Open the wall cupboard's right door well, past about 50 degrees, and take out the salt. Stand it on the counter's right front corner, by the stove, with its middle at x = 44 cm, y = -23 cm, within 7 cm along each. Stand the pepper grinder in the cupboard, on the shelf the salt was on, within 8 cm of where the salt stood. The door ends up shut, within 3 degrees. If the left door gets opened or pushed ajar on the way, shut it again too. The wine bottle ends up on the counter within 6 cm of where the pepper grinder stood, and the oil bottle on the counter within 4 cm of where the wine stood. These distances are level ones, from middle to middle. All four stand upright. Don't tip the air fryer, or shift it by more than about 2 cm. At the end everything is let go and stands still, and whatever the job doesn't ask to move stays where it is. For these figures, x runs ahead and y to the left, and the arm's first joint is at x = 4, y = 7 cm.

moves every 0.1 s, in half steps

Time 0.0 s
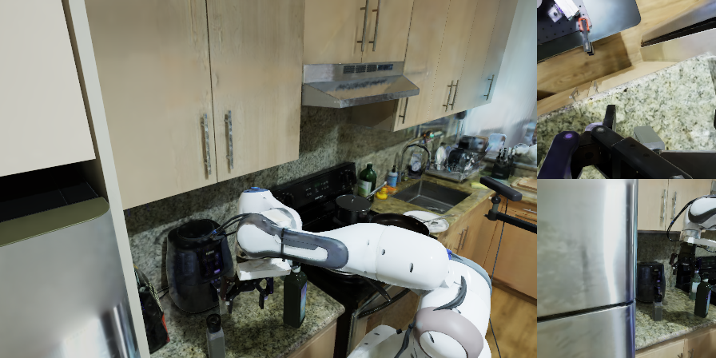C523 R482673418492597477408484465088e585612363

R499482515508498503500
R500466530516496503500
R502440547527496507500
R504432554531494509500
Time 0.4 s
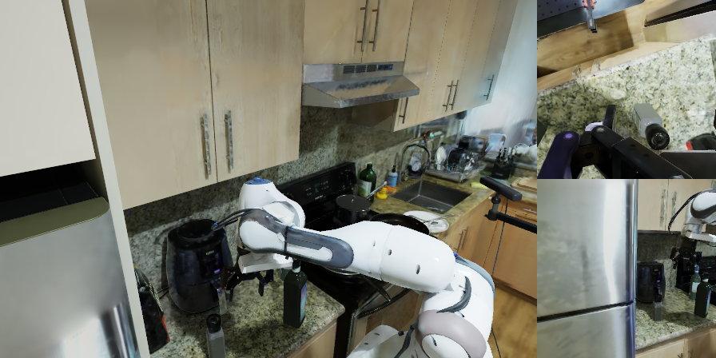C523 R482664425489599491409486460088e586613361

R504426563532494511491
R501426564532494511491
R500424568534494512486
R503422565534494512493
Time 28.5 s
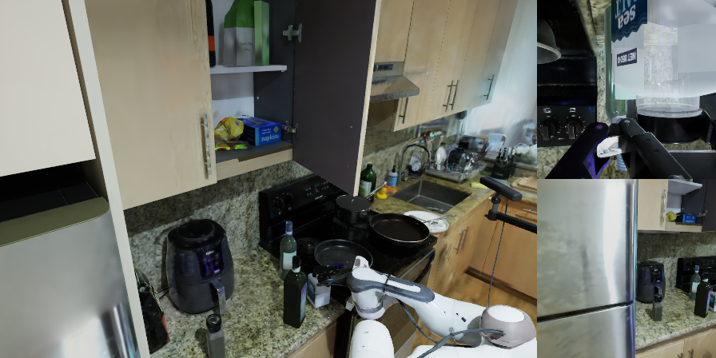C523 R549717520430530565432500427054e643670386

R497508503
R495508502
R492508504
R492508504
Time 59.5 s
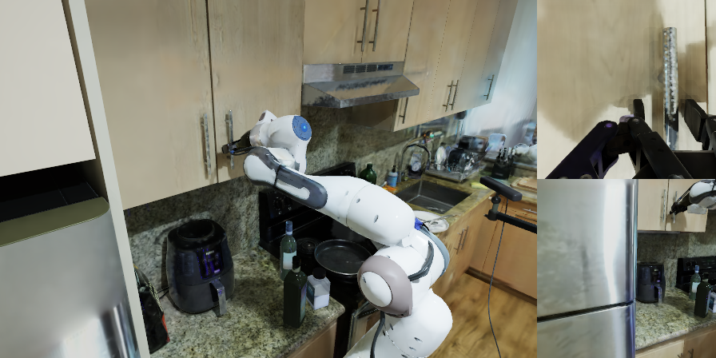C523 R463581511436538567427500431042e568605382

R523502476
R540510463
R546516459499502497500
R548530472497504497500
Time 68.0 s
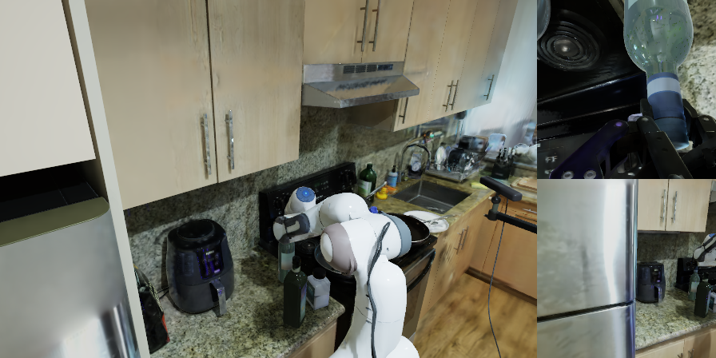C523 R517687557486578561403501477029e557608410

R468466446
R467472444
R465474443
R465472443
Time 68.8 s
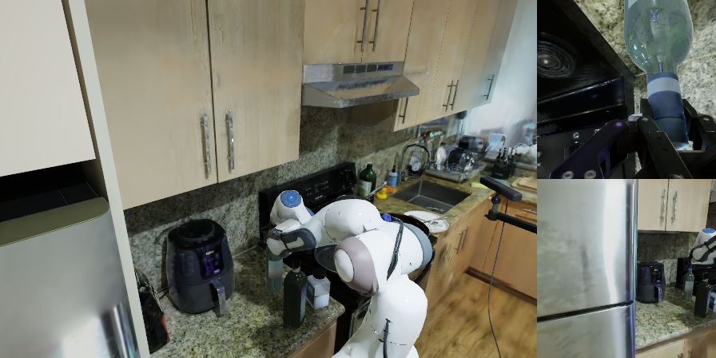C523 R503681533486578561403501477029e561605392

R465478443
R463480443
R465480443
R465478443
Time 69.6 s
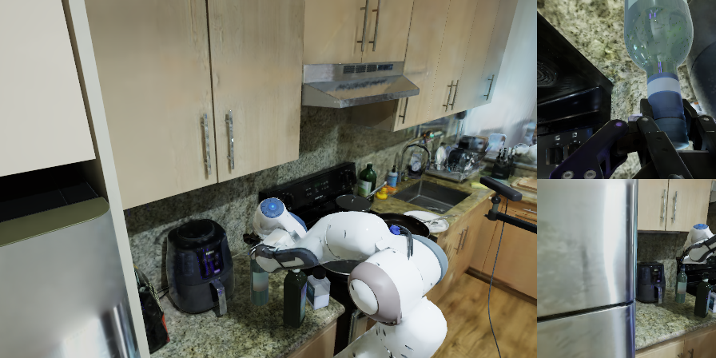C523 R488677511486578561403500477029e564606377

R465482443
R465482443
R465484443
R463486443
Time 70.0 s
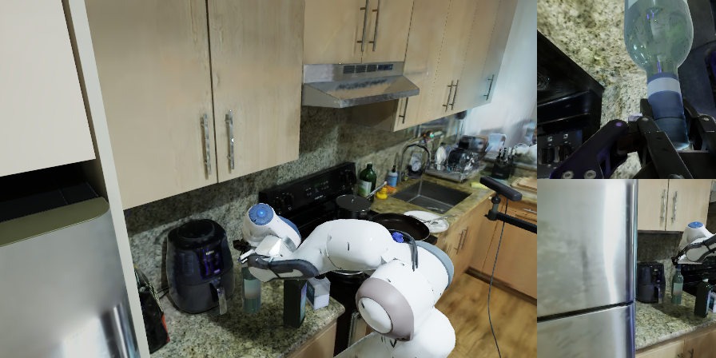C523 R480676497486578561403501477029e565607370

R463488443
R465488443
R464492445
R462496444
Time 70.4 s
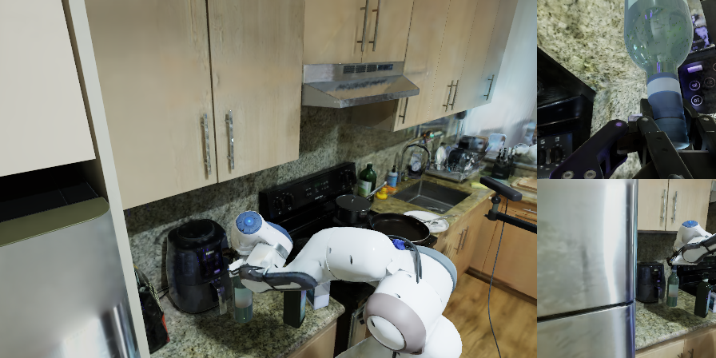C523 R472676486486578561403501477029e566608366

R462504444
R463508447
R465510448
R463508449
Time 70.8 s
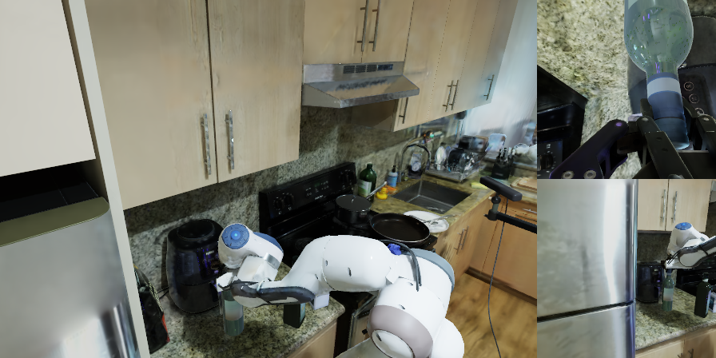C523 R464680474486578561403501477029e565609363

R462508446
R461508448
R463508453
R469508462
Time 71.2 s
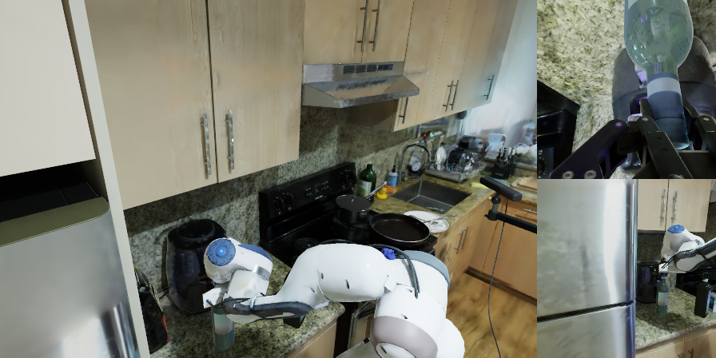C523 R456683463486578561403501477029e564610361

R478506473
R483508483
R487508489
R488508492
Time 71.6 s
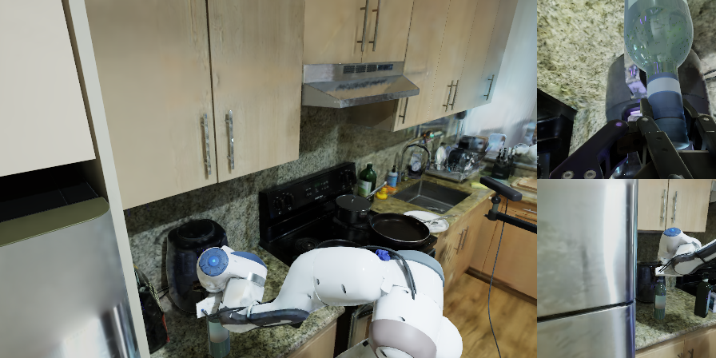C523 R453687459486578561403501477029e562610361

R489504494
R492498497
R496500501
R497504503
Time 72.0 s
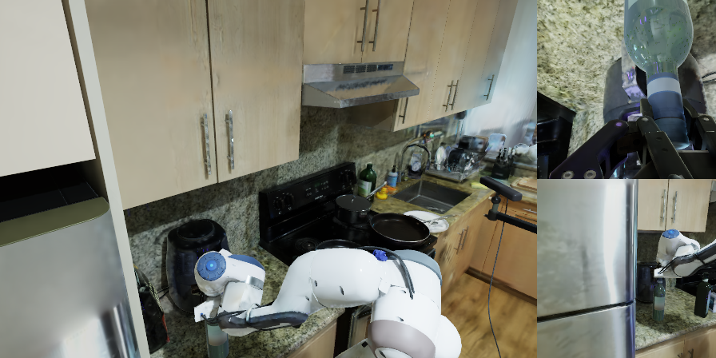C523 R452689457487578561403501478029e562610361

R497508503
R497508503
R497502503
R499502502
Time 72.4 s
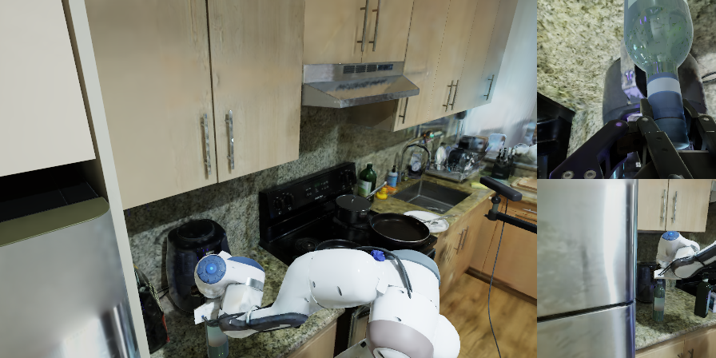C523 R452690457486577562403501477029e561610361

hold
hold
hold
hold
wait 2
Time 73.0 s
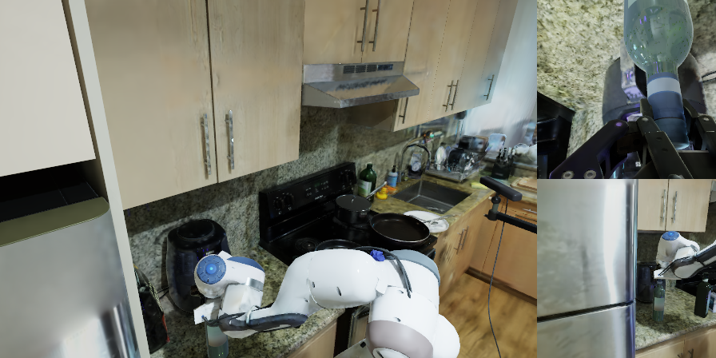C523 R452690458486577562403501477029e561610361

hold
hold
R500502500500500500531
R500502500500500500531
R500502500500500500531
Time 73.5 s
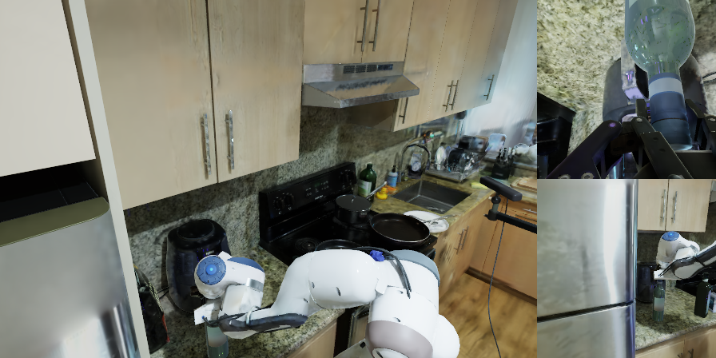C523 R452690458486577562403501478042e561610361

R499498502500500500523
R499498502500500500513
hold
hold
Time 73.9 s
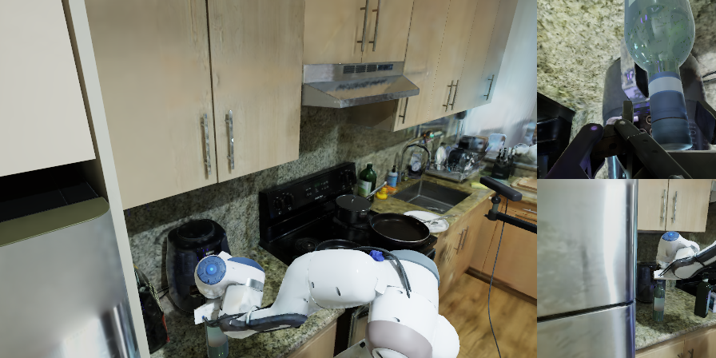C523 R452690458486577562403501478061e560610361

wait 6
R505478487
R507458473
R526436467500502500500
R540436471500504500500
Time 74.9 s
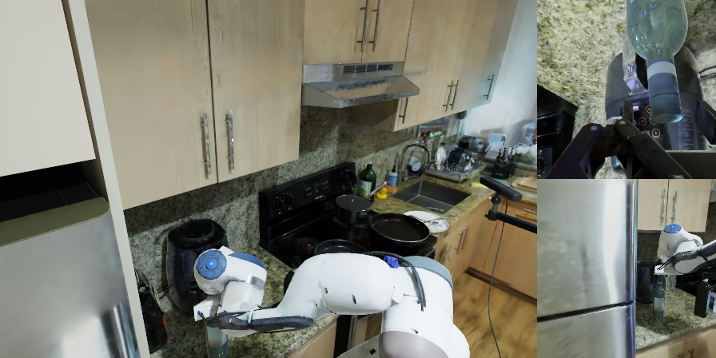C523 R455681453487577563402501478061e566612356

R555446494500506500500
R558458503500508500500
R561470513500510500500
R561472515499510502500
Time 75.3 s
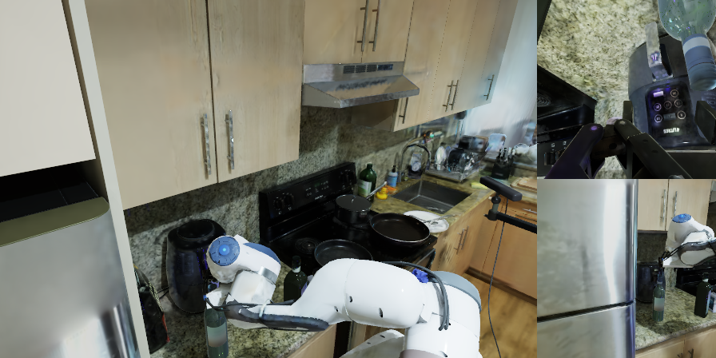C523 R466672455491577564401501485061e574615350

R561480519499510502500
R562484522498510499500
R560490521498510499500
R560488523500512500500
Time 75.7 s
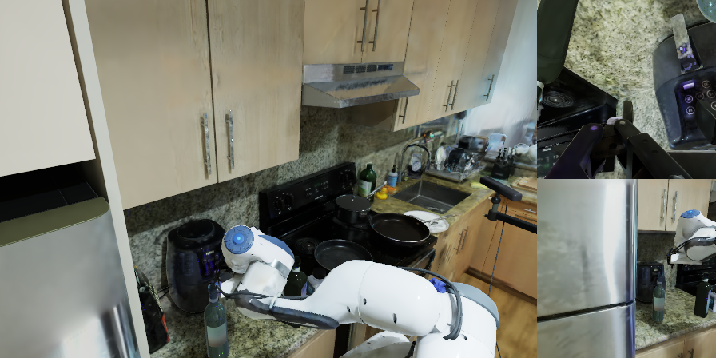C523 R477669459495577563400501492061e578618347

R562490528499512502500
R562494528500512500500
R562494530500512500500
R560496529500512500500
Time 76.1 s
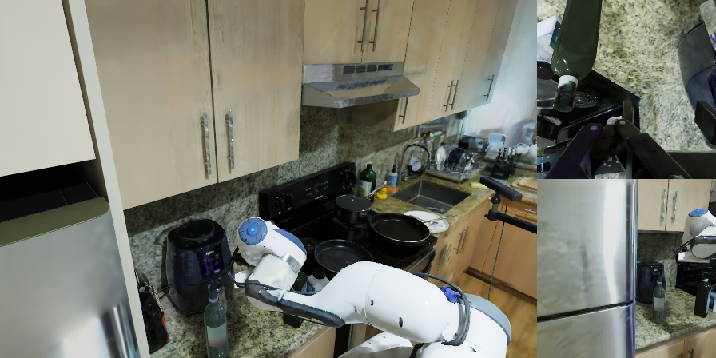C523 R491667466502578563400501502061e579620343

R562496530500512500500
R562496530500512500500
R562498530500512500500
R560498529500514500500
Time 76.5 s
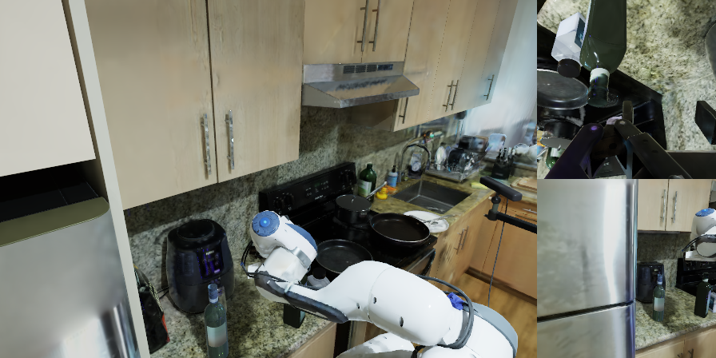C523 R504667472507578562401501511061e579622341

R559500531500514500500
R553500529502512501500
R536500519502506501500
R529500514502504501500e504502499
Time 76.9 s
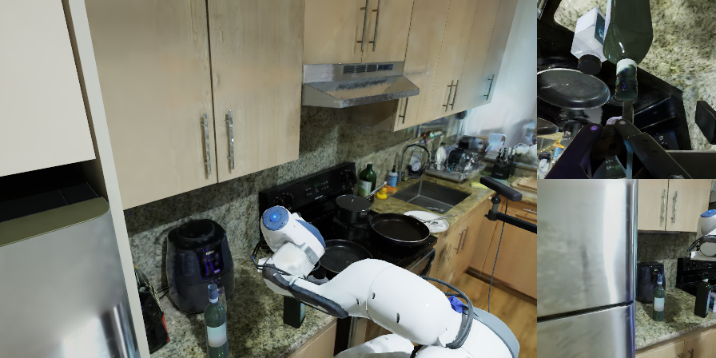C523 R513667477512578561402500518061e577622340

R528500512500506500500
R529500514500506500500
R518500510500504500500
R512500508
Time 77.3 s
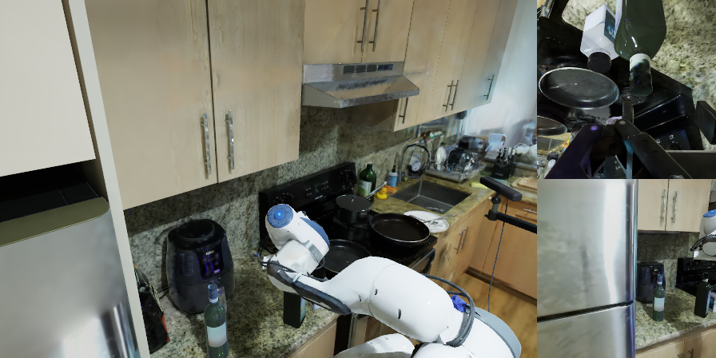C523 R518667479514578560402501522061e577622341

R512500508500504500500
R512500508
R514500509502504501500
R512500508
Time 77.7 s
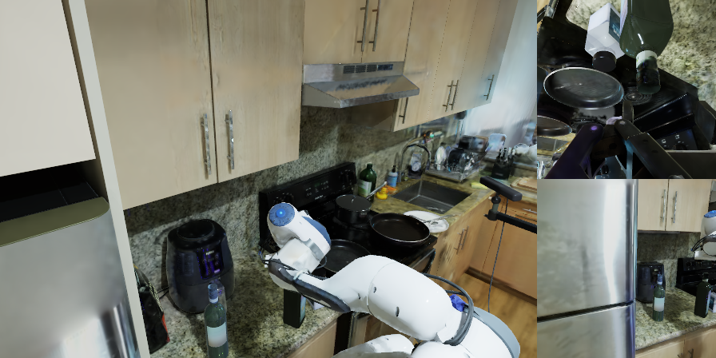C523 R520667480515579560403501524061e576622341

R512500508502504501500
R507500505
hold
hold
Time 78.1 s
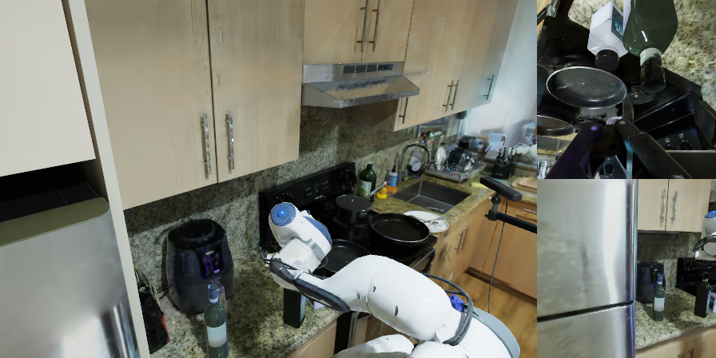C523 R522667481516578560403500525061e576622341

hold
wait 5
R504512508
R505524515
R508542526
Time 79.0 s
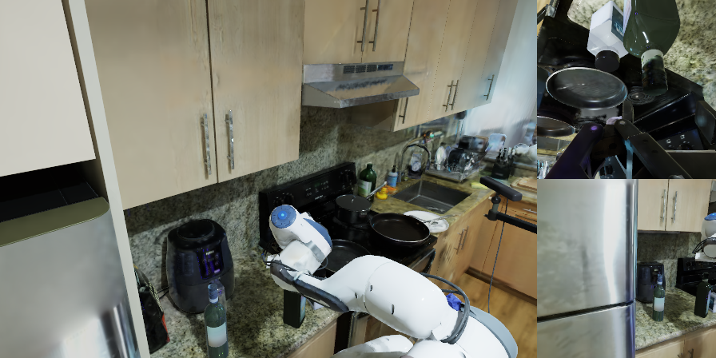C523 R522670483516578560403500526061e574621341

R506548532
R507552534
R508548532
R505532521
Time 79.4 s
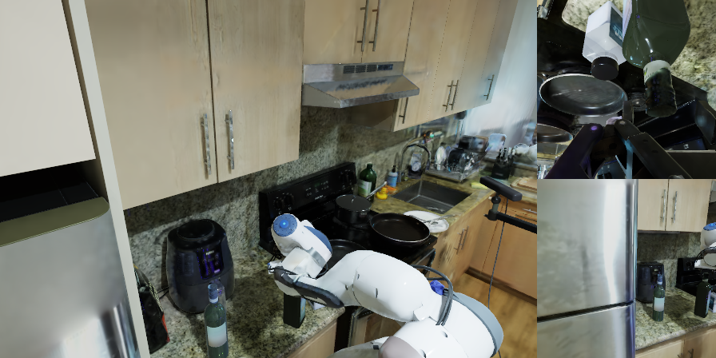C523 R524680489516578560403500526061e571617346

R505524517500498500494
R504520514500500500494
R505524517
R501520515
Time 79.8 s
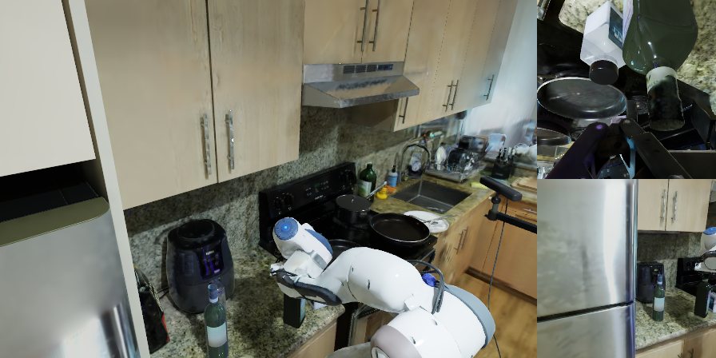C523 R525685492516578560403500526054e568615349

R499512508
R502510507
R504512508
R501514509
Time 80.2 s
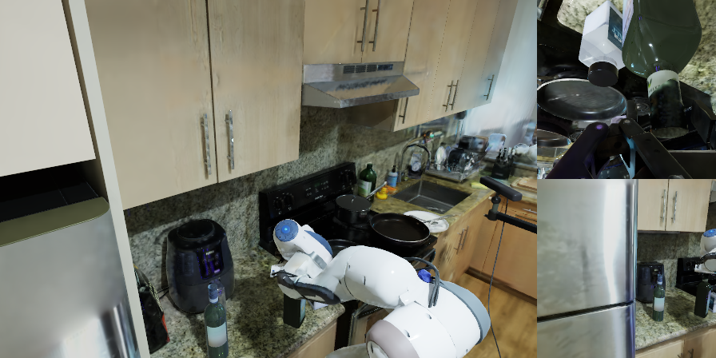C523 R525687494516578560403500526054e567614350

R501514509
R500510506
R501504504500500500460
R499502502500498500460
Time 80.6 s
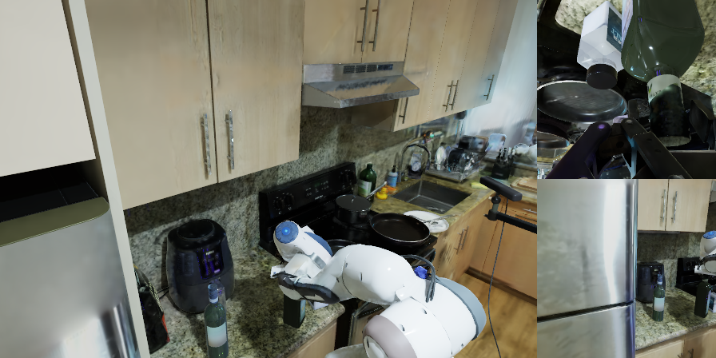C523 R525689495516578560403500525046e566614352

R500500500500500500460
R500500500500500500460
R500500500500500500469
R502500501500500500469
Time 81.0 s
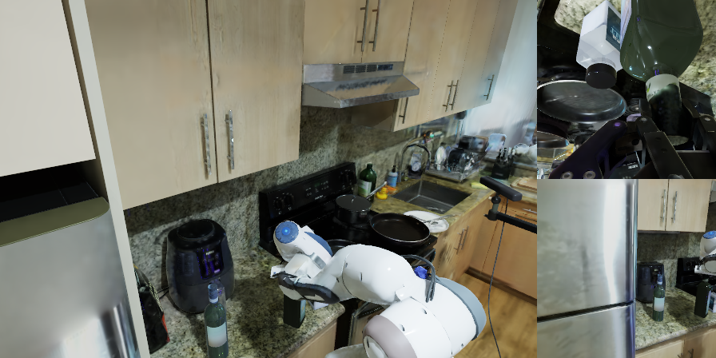C523 R525689495516578560403500525031e566613352

R502500501500500500469
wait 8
R496480511
R495460521
R489448543
R482442557
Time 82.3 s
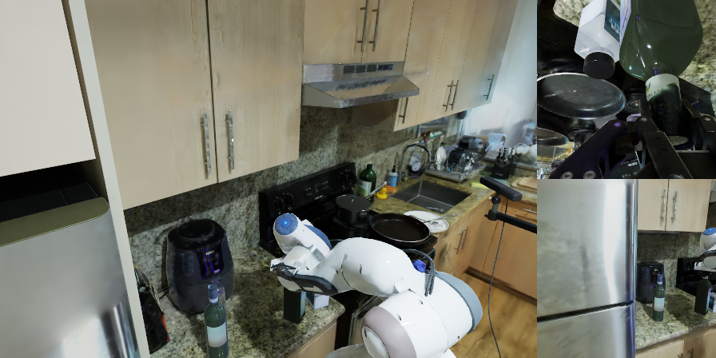C523 R524684500516579560403500525031e565612356

R481456566
R484464569
R484464571
R484464571
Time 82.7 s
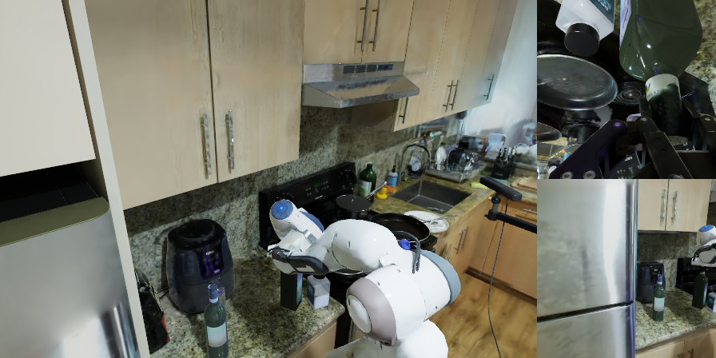C523 R522680512516579559403501525031e562607369

R485468573
R488472572
R491476573
R494480572
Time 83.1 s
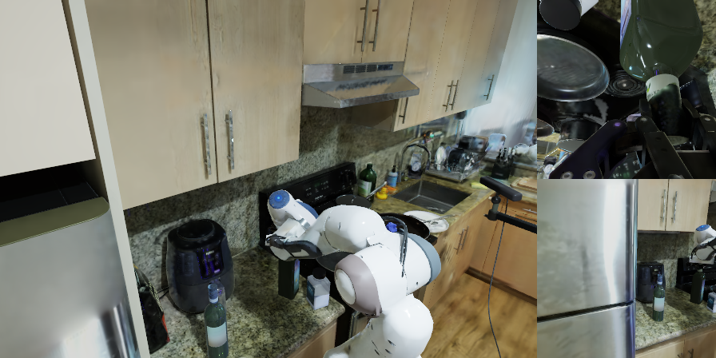C523 R521679526516579559403501525031e559605382

R496484573
R496488573
R498490571
R498492571
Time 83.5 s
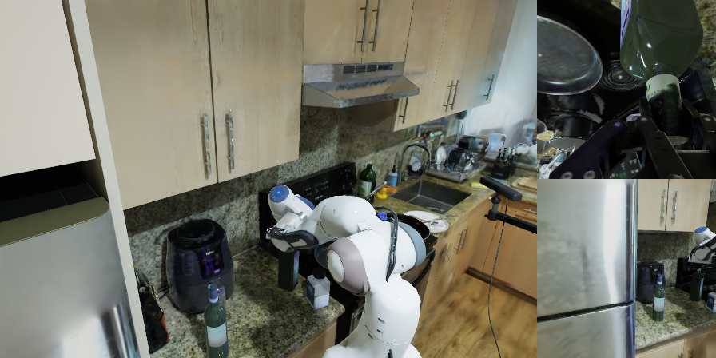C523 R521681540516579559403501525031e557606395

R498494571
R498496573
R498496567
R497496556
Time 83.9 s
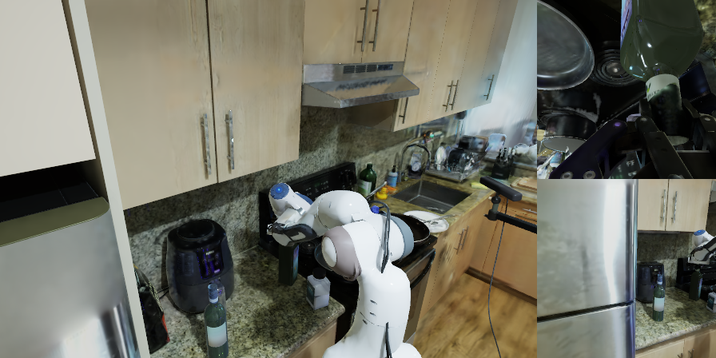C523 R522684551516579559403501525031e557607407

R496492543
R495494532
R495496526
R497496522
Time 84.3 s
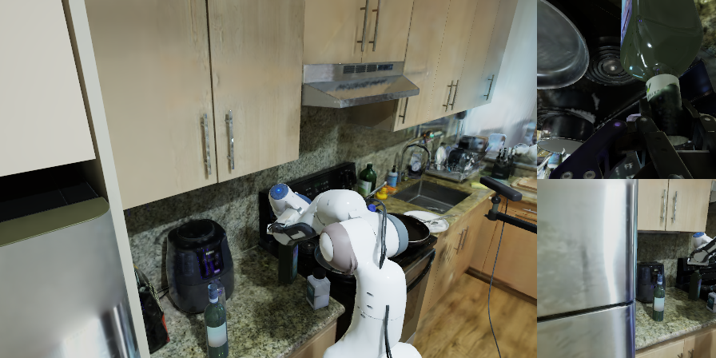C523 R522688558516579559403501525031e557609414

R498492518
R497486516
R497488509
R495494507
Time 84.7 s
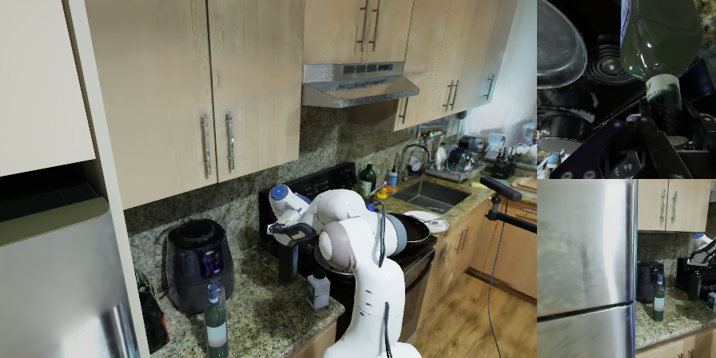C523 R522689559516579559403501525031e557610416

R495500507
R496504505
R497504503
R497504503
